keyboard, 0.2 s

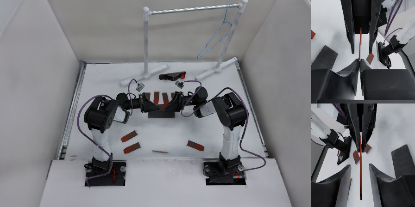R 63 852 463, -100 -2 -8, -6 73 68, 33. L 9 848 467, 99 -4 13, 5 -73 -68, 2. Camera 978, 0 87 50, 100 0 0

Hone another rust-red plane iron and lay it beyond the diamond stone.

R> s1 x2 L> x2
